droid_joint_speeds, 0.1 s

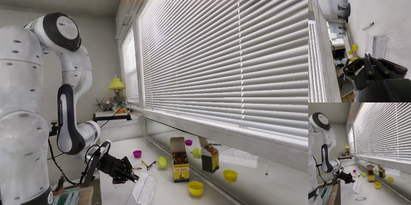R joints 34 5 14 -170 -105 118 86, 333 92 69, 80 -37 -47, -42 22 -88, 9. Camera 280 -531 420, 25 97 -6, 96 -25 -8

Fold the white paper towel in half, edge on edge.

[0.04, 0.03, 0.06, 0.00, 0.08, 0.04, 0.02, 1.00]
